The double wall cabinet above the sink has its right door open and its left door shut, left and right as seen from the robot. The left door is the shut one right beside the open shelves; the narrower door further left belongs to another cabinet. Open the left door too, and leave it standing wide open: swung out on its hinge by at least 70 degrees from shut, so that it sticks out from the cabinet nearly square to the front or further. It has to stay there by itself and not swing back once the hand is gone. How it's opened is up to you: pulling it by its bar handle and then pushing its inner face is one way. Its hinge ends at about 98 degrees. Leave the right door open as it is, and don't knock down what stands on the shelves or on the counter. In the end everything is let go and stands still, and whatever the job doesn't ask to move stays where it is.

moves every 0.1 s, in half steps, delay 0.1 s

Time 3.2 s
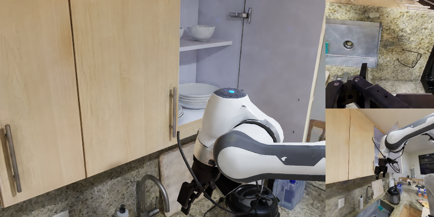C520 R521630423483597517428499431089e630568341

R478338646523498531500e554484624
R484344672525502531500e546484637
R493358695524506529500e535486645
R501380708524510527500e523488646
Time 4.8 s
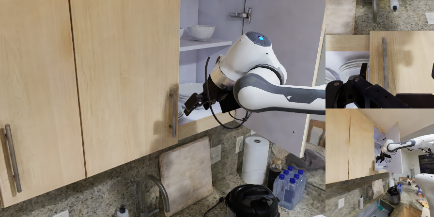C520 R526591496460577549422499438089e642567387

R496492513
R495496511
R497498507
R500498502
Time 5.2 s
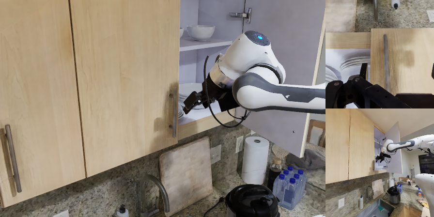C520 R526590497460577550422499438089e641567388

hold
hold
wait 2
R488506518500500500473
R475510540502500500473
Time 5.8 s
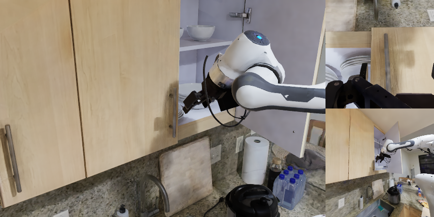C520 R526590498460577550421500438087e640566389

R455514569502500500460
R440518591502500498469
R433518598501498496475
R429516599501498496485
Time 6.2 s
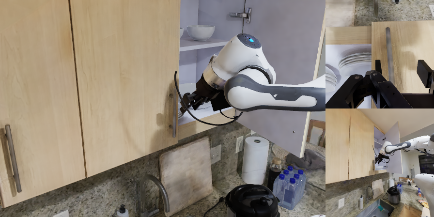C520 R520593506459576551421498439049e635564394

R439508583
R451502570
R470496547502498498491
R482494531502498498491
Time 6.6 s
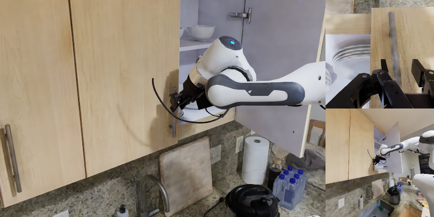C520 R512595517460576551421499439038e623561401

R492496517500498498493
R497498508
hold
hold
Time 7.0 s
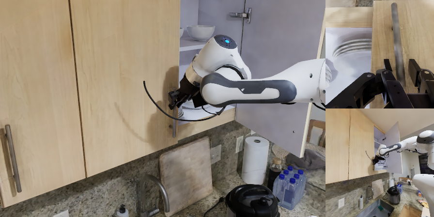C520 R510594520461576552420501440030e619560402

hold
hold
hold
hold
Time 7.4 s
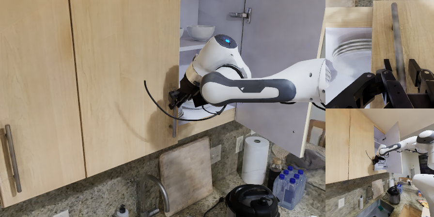C520 R510594520460576551421500439030e618560402

R500502500500498500469
R500502498500498500469
R500504498500500500472
R500504498500500500483
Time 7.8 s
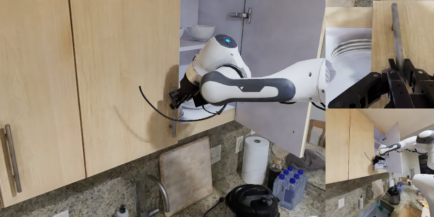C520 R510595520460576551422500438015e618560402

R507504491500502500487
R512504484500504500487
R525504460500508500487
R538504438500512500490
R551504406500516500490
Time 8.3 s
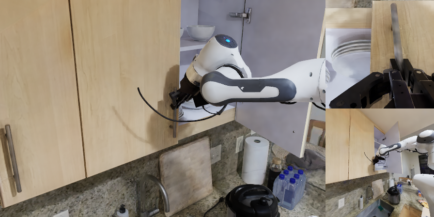C520 R511595519461576551421500439013e619560400

R560504382500518500490
R561504360500518500490
R561504346500518502490
R553504335501518504490
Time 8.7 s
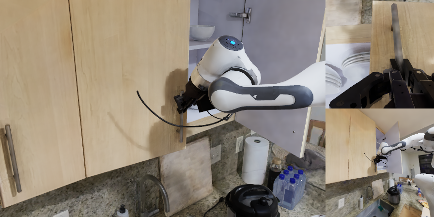C520 R516595509466577554416501446013e624559392

R546504328501518504490
R536504325503518504490
R525504323505520503490
R513504324505520503490
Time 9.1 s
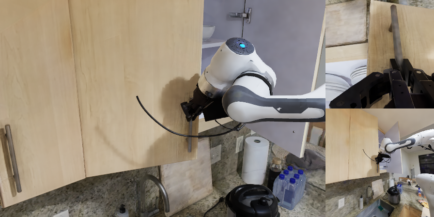C520 R523595487473578556410500456013e636563380

R504504328507520503490
R492504331507520503490
R483504337507520503490
R473504340507520505490
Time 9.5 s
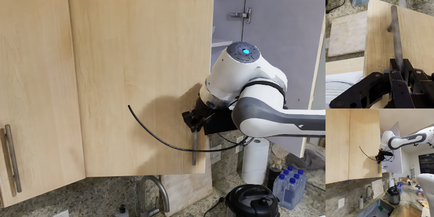C520 R524595468479578559406501465013e642566372

R466504345505522505490
R457504353505522505490
R450504360505522503490
R443504369506524501490
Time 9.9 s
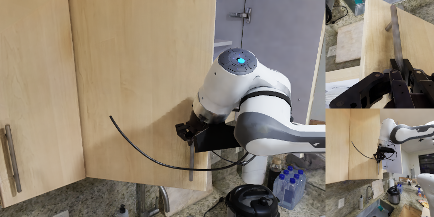C520 R519594442485578561403500475013e642566367

R438504375504526501490
R431504383504528499490
R425504387502528498490
R420504394502528498490
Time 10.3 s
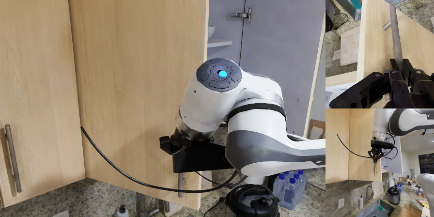C520 R509594423489577563401499484013e635562364

R417504399502528498490
R421504412502528498490
R425504426502526498490
R444504445500522498490
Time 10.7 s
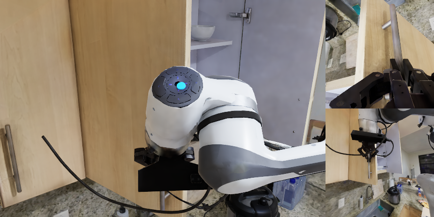C520 R497595409495576564400499493013e621557364

R460504463500518498490
R479504481500514498490
R495504493502512498490
R502504500502510500490
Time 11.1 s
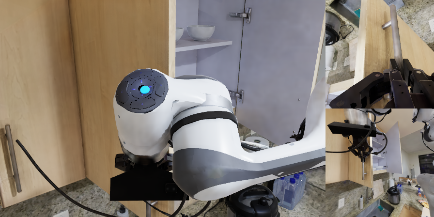C520 R490595402499577564400500498013e611554365

R507504503504510499490
R509504505504508499490
R509504505504508499490
R509504505504508499490
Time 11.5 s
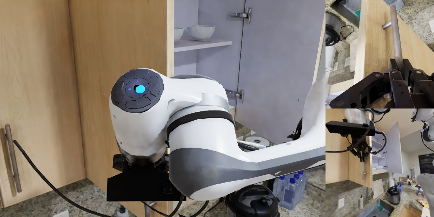C520 R490595402500577564400500499013e609554365

R509504505502508500490
R509504505502506500490
R509504505
R508504503500504500516
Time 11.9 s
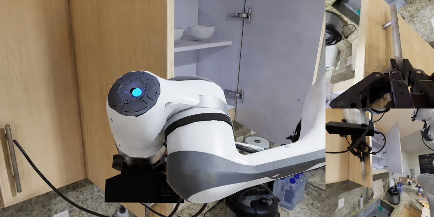C520 R490595402501576565400500501013e609554364

R508502501500502500516
R507488489498502498516
R501470476494498501507
R498438454488498502511
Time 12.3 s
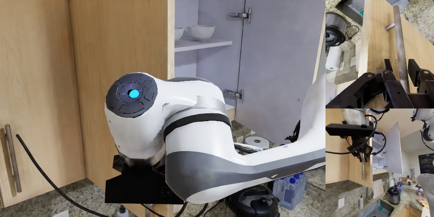C520 R491595402504577564400501504029e608554364

R495412436480496503511
R492394428474494504540
R488386427472492502540
R485414450480492501540
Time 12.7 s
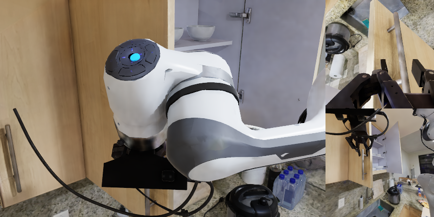C520 R493586393504582556400500506043e607553364

R482444470488492500540
R482474486494492499532
R485486494498492498522
R489488495498492498512
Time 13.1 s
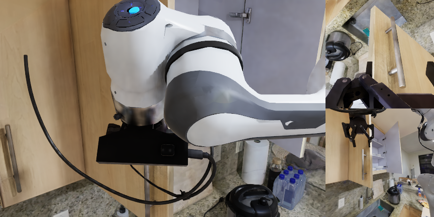C520 R492578389503586551400500506081e603553365

R493486497500492500500
R497486496500492500500
R500490498
R500494502
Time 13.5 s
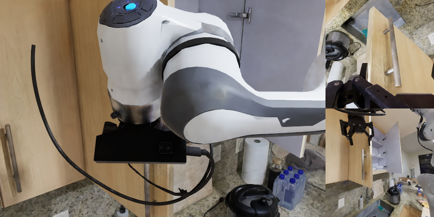C520 R491577388502587550400501503089e602553365

R501498506
R501500508
R501500506
hold
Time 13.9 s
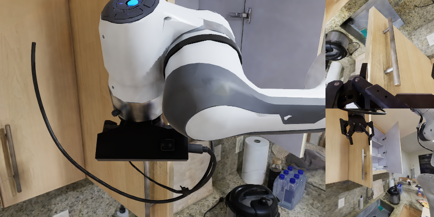C520 R491577388502587550400501502089e602553365

hold
hold
hold
hold
hold
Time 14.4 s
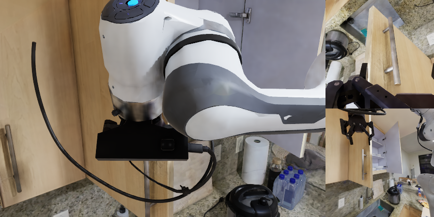C520 R491577388502587550400501502089e602553365

hold
hold
hold
hold
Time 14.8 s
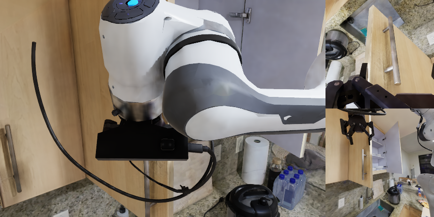C520 R491577389502586550400501502089e602553365

hold
hold
hold
hold
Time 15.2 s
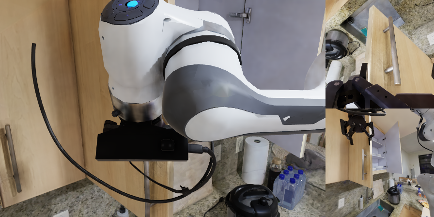C520 R491577389502586550400501502089e602553365

done
